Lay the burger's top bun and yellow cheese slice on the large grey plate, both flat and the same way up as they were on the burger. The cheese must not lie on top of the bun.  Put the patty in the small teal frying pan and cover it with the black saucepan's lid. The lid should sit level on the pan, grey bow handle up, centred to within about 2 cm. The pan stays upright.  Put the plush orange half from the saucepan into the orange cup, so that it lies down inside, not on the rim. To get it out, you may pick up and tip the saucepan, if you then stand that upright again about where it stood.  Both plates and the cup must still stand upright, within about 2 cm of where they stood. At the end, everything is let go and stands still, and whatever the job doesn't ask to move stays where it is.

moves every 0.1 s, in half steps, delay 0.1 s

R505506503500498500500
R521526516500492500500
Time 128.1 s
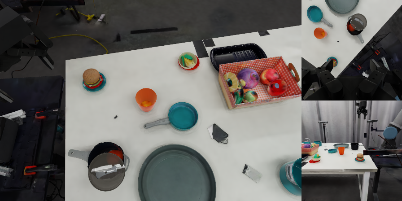C563 R443581301504600501437503423085

R540558536500482500500
R561598566499470502500
R573640597501458503500
R576678635500448504500
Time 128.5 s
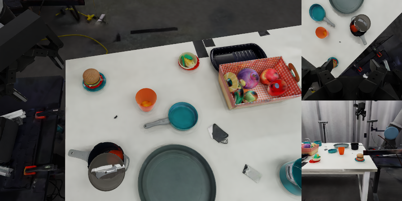C563 R447586305504600501442503419085

R564710667500440504500
R542672639498452504500
R519686659498450504500
R492698672498446504500
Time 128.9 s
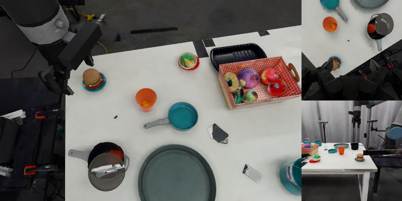C563 R456607321503600501460502408085

R484660638498458504500
R459674652498452504500
R435678654498450504500
R413682658498448504500
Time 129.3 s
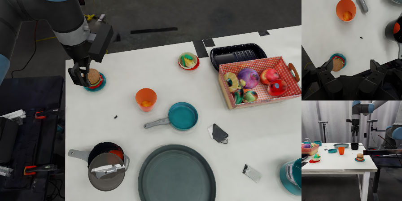C563 R456628340502600501479502402085

R424644620498460504500
R415632607498462504500
R419610586496468503500
R430588565497474501500
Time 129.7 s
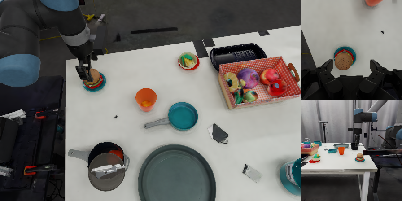C563 R447646356501600501498501400085

R448562543497482501500
R465540524499490502500
R478522511499494502500
R487514504
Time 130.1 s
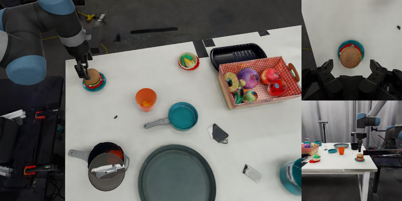C563 R441654363501600500506500400085

R490508502
R491506500
R494506499
R495504497
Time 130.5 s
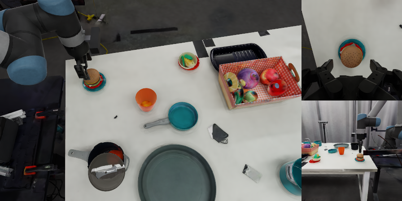C563 R440655363500600500507500400085

hold
hold
hold
hold
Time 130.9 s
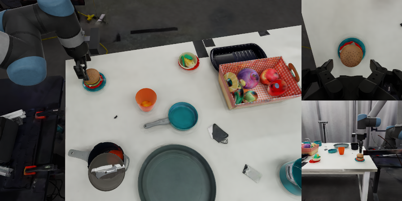C563 R439656363500600500507500400085

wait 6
R504508502
R505518503
R505528503
R504536502
R501540503
R499542502
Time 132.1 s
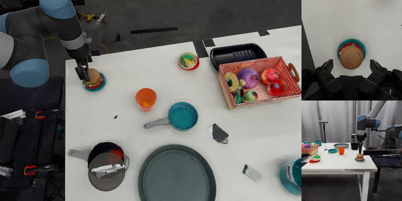C563 R440658363500600500507500400085

R497538501
R497532501
R496524500
R496518500
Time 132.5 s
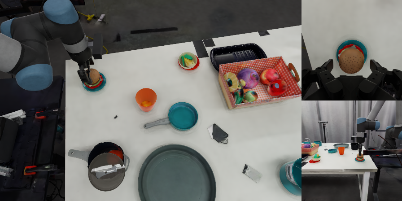C563 R440662363501600500507500400085

R496514500
R496512500
R496508500
R496506500
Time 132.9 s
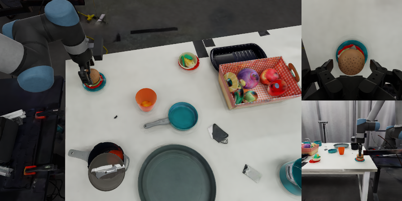C563 R440664363501600500507500400085

R496506500499500502460
R496504500499500502460
R496504500499500502460
R497504501
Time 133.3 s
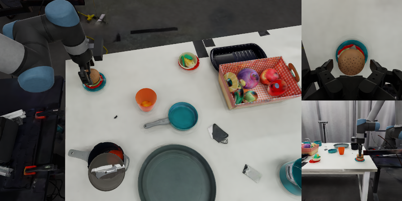C563 R440664363500600500507500400078

R498502499500500500460
R498500499500500500460
R498494499500500500460
R498494499500500500460
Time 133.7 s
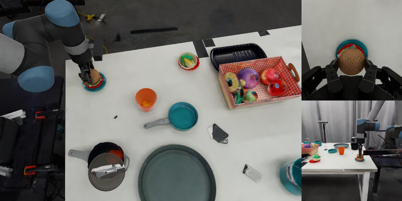C563 R440664363500600500507500400057

R500494500500500500460
R500494500
R500496500
R502496501
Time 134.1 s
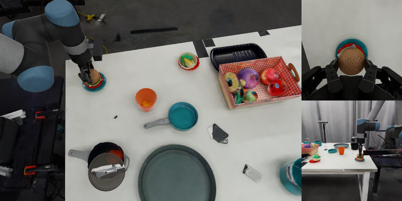C563 R440664363500600500507500400057

R503496499
R503484499
R503472499
R503462499
R503456499
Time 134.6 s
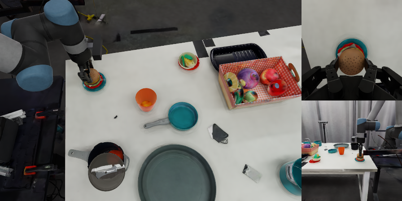C563 R439662363500600500507500400057

R505454498
R506452497
R507450495
R508450493
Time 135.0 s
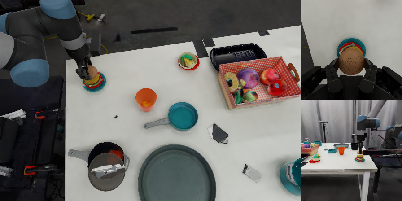C563 R439657363500600500507500400057

R508450493
R509450491
R510452489
R513452489
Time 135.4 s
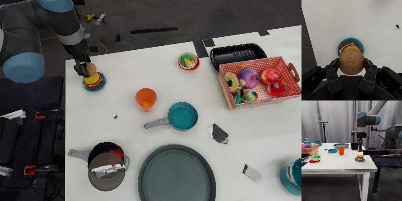C563 R440651362500600500507500400057

R514452487
R515452485
R511464488
R509474491
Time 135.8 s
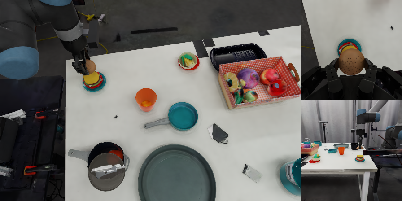C563 R441646361500600500507500400057

R507486495
R505492498
R505496498
R504496500
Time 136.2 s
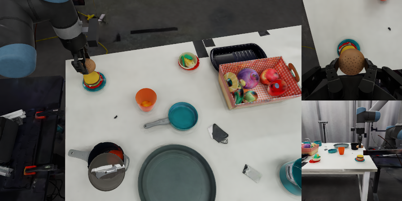C563 R441644360500600500507500400057

R504498500
hold
hold
hold
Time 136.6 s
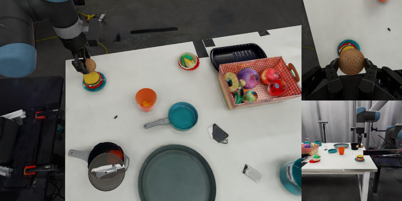C563 R442643360500600500507500400057

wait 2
R514502494
R557502473500506500490
R621504441500512500490
R693510391500518500490
R756518329500524500490
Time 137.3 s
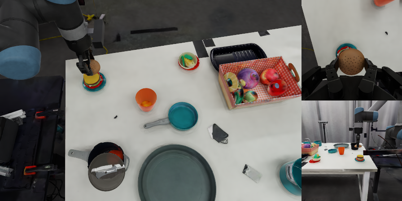C563 R449643357500600500505500400057

R714518350500520500490
R739530293500524500490
R673524338500518500490
R698538272500522500490
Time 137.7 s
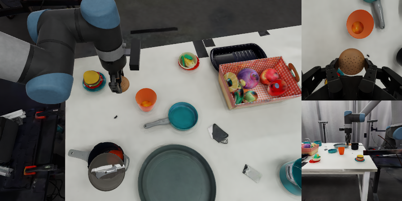C563 R477645338500600500496500400057

R646532319500516500490
R666546248499522502490
R622538302499516502490
R631552237501520503490
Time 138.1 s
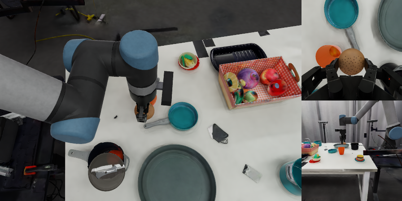C563 R498649314501600500488500401057

R594542294502516501490
R594556242502518501490
R564544303500514500490
R559554271500516500490
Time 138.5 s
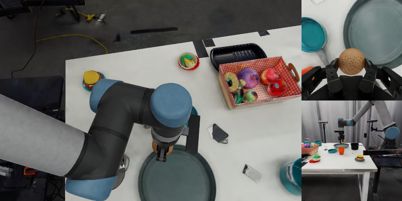C563 R511654286500600500481500402057

R545554271500516500490
R533548298500514500490
R519536352502510501490
R510524408501506503490
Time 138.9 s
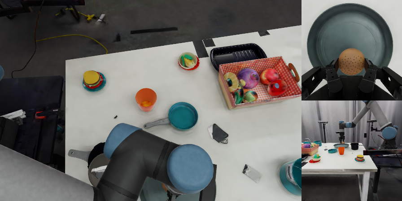C563 R518660260501600500474500403057

R503516452
R500510478
R498506490
R499506497
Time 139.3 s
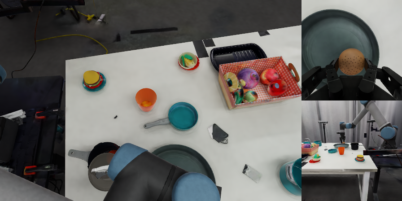C563 R519662251500600500473500404057

R498504499
hold
hold
hold
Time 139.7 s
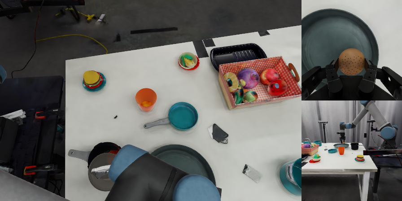C563 R519662251499600500472500404057

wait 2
R503508504
R504518505
R506526505
R507534504
R505538503
R505538503
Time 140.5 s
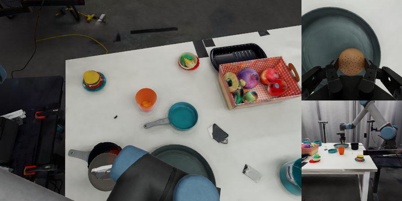C563 R519665251499600500473500404057

R505540503
R504540502
R504536502
R501530503
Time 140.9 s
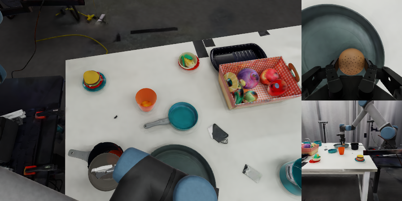C563 R519670251499600500473500404057

R501522503
R501518503
R501512503
R499508502
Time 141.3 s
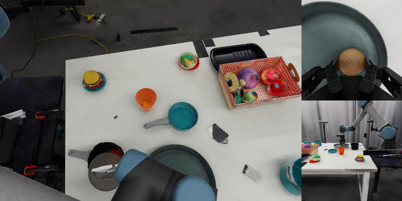C563 R520673251499600500473500404057

R499504502501500498528
R499504502501500498528
R499502502500500500528
R499502502500500500528
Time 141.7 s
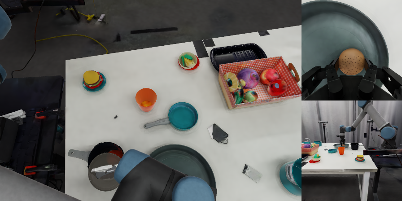C563 R520673251500600500473500404059

R499500502500500500524
R500500500500500500509
hold
hold
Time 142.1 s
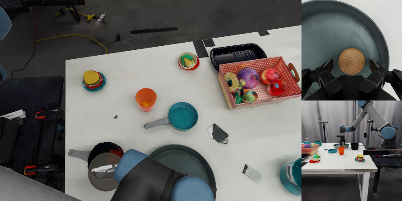C563 R519674252500600500473500404085

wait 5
R500488500
R500478500
R499468502
R501460503
R501454503
R501452503
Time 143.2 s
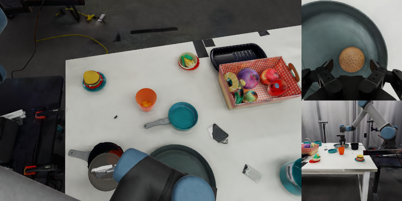C563 R519671252499600500473500404085

R500452504
R500450504
R499450506
R496452507
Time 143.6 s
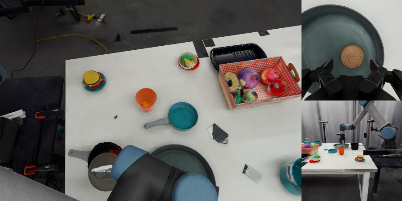C563 R519666252499600500473500404085

R494452511
R492454511
R493464510
R495474509
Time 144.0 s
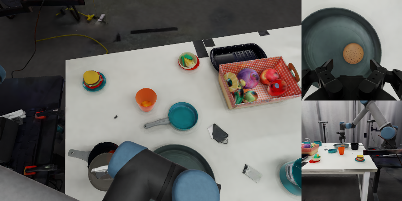C563 R518661253500600500473500404085

R497482505
R498488504
R499492502
R499494502
